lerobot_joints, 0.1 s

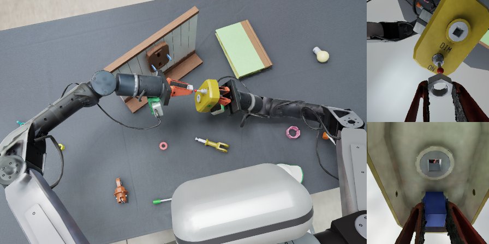R joints 1 146 -99 128 -67 31, 444 -100 220, 18 78 60, -98 13 12, 18. L joints -32 150 -89 -52 40 -146, 461 -21 264, -15 -92 -37, 83 9 -55, 21. Camera 164 69 1029, 26 -7 -96, -25 -97 0
{"right_j1.pos": 1.2, "right_j2.pos": 146.2, "right_j3.pos": -99.5, "right_j4.pos": 128.1, "right_j5.pos": -67.5, "right_j6.pos": 31.0, "right_grip.pos": 20, "left_j1.pos": -31.8, "left_j2.pos": 150.3, "left_j3.pos": -89.4, "left_j4.pos": -52.0, "left_j5.pos": 39.7, "left_j6.pos": -145.9, "left_grip.pos": 24}

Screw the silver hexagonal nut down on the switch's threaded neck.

{"right_j1.pos": 1.2, "right_j2.pos": 146.2, "right_j3.pos": -99.5, "right_j4.pos": 128.1, "right_j5.pos": -67.5, "right_j6.pos": 31.0, "right_grip.pos": 0, "left_j1.pos": -30.2, "left_j2.pos": 151.0, "left_j3.pos": -89.1, "left_j4.pos": -51.6, "left_j5.pos": 38.2, "left_j6.pos": -146.1, "left_grip.pos": 3}
